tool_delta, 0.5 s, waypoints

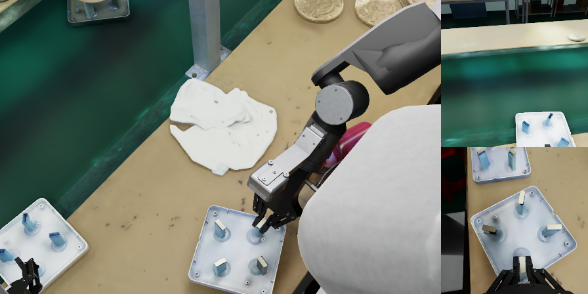R 71 879 349, -42 79 -44, -70 2 71, 9. L -327 803 226, -58 56 59, 72 2 69, 70. Camera 962, 0 87 49, 100 0 0

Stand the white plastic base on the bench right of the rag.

R467548401490501510491
